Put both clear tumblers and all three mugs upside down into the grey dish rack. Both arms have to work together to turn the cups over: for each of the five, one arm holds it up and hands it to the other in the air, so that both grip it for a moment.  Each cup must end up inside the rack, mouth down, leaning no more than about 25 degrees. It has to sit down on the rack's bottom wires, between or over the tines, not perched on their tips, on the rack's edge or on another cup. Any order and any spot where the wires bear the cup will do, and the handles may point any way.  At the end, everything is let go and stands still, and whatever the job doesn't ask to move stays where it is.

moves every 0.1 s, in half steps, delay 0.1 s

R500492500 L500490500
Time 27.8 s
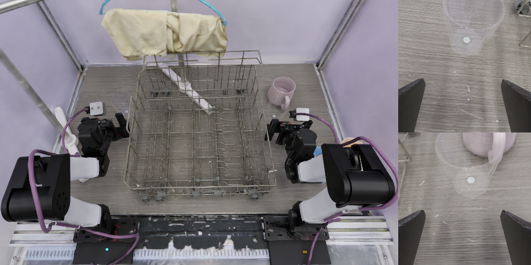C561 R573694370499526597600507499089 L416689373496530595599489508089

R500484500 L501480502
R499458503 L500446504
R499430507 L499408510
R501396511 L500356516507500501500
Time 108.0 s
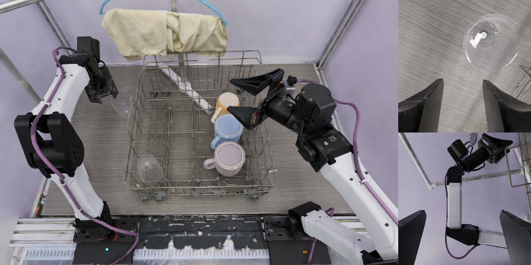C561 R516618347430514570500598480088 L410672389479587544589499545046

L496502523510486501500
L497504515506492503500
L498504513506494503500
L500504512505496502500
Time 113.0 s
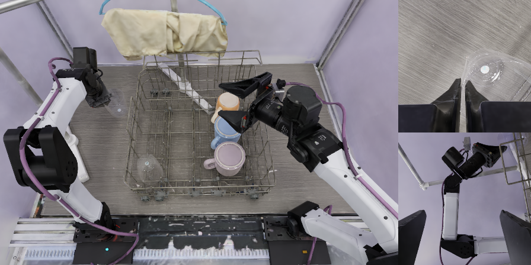C561 R510622346429517568502597477088 L409672383475583549585495552006

R500478504506502503500 L504384352505498459494
R499478503506502503500 L516384345511498449494
R499478503506500503500 L550386345521502438494
R498482501506500503500 L577392349526506431494
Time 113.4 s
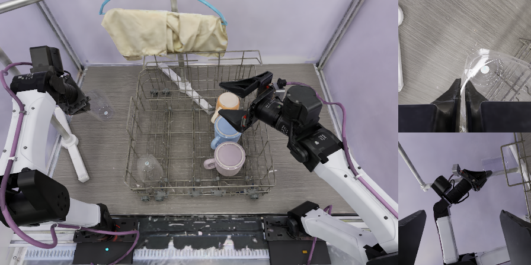C561 R510621347430517569501598478088 L404651362483583554580479556006

R498488501 L611398369536512424494
L632400391542514418494
L650406436547522411494
L657406471547528406494
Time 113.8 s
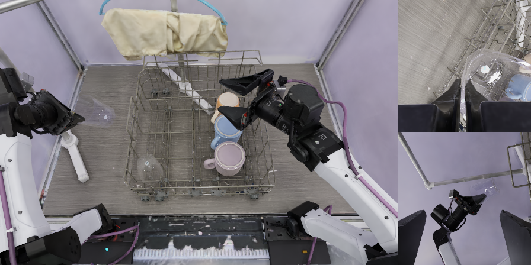C561 R510618347430514570500598481088 L412637344502574567572452551006

L655418520542534406494
L645420557538538411494
L643430583531542419494
L639434593529540427494
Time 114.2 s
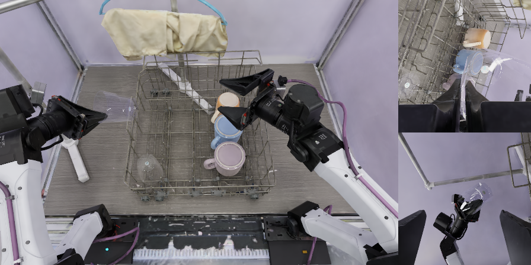C561 R510618347430514570500598481088 L434630343537552577547418532006

L645444590523538433494
L648454583518536438494
L658464564512534439494
L665460547513534440494
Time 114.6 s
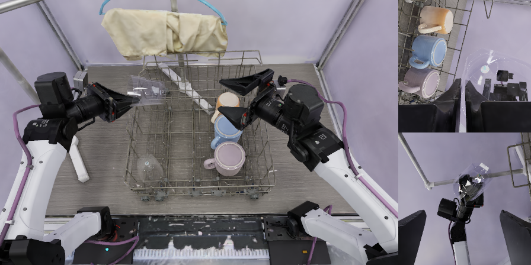C561 R510618347430514570500598481088 L455632357562537569527407525006

L658462523512530443494
L644464510510526447494
L606458502510518456494
L574450498512512464494
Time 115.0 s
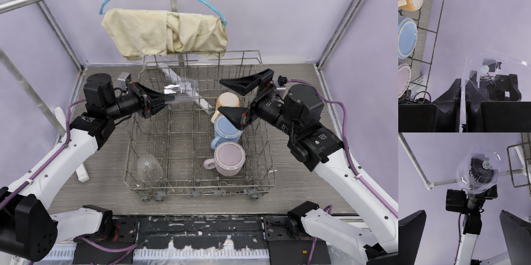C561 R510618347430514570500598481088 L479637360579523557510404526006

L540444499514506472494
L520448498515504481494
L511458496511502487494
L509468495509504491494
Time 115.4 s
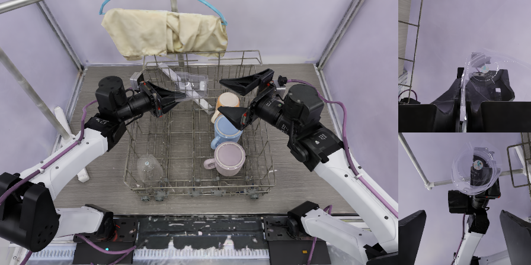C561 R510618347430514570500598481088 L486634361582514555501403524006

L509474495507504492494
L510476492507504492494
L508478493506504494494
L506486494504504495494
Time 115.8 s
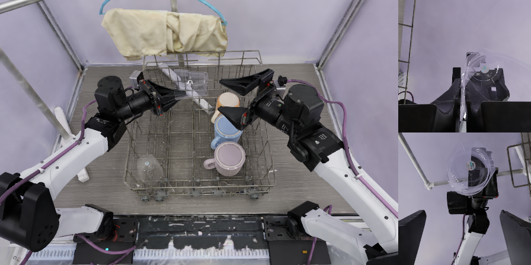C561 R510618347430514570500598481088 L486632361582511556498402522006

L503492496
hold
hold
hold
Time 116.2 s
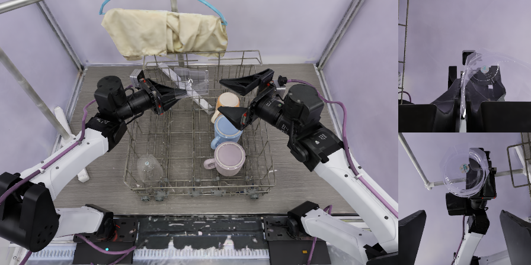C561 R510618347430514570500598481088 L487630361583508555496402520006

hold
hold
hold
hold
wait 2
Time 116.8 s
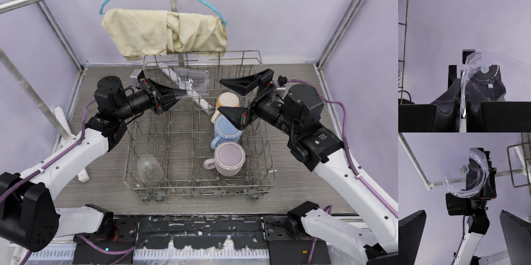C561 R510618347430514570500598481088 L487630360583508555496402520006

hold
R493502504
R486504508500498500500
R468504520500494500500
R455500531502492504500
R444492544506492506500
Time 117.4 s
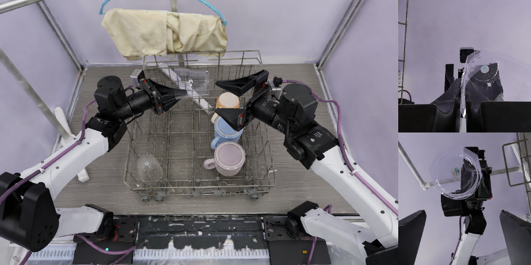C561 R507622349428517568502597477088 L487630360583508555496402520006

R438482550509494509500
R448472551512496509500
R459470550511498508500
R476474540508502507500
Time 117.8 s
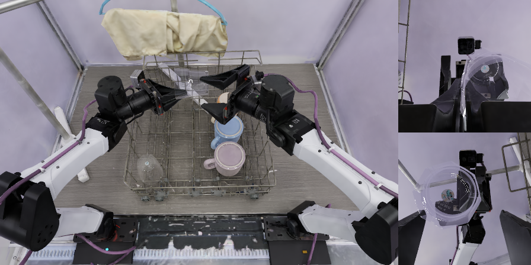C561 R497625356425518564503597477088 L487631361583509555497402521006

R487476530507502505500 L501496497
R495478516507502505500 L501496497
R499478510507502505500 L502496499
R499478507507502505500 L500496500
